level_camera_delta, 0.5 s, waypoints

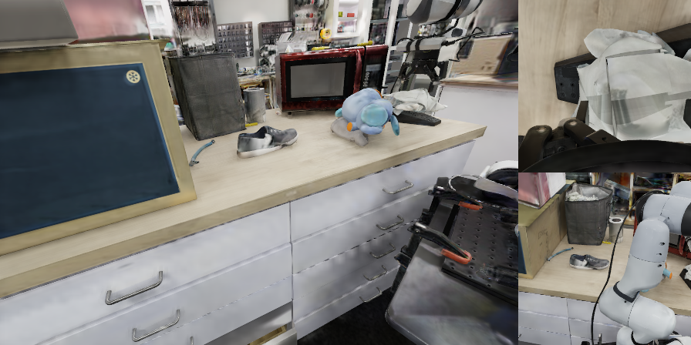R 601 169 864, 0 100 0, -51 0 86, 88. Camera 283, -4 48 88, 100 9 0

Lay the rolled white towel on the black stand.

R500391497499499500499
